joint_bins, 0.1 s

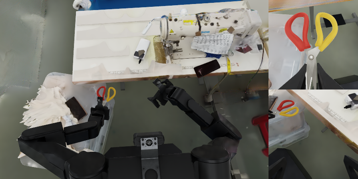R joints -25 32 38 -119 -44 -1 69, 390 -76 111, 46 54 -71, 76 -65 0, 99. L joints 40 -52 -91 118 74 59 -9, 371 217 -26, 69 -12 -71, -18 -98 -1, 18. Camera 8 39 1108, 37 -1 -93, -6 -100 -2

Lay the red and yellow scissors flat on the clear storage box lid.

128 128 128 128 128 128 128 255 120 133 138 125 134 140 133 0
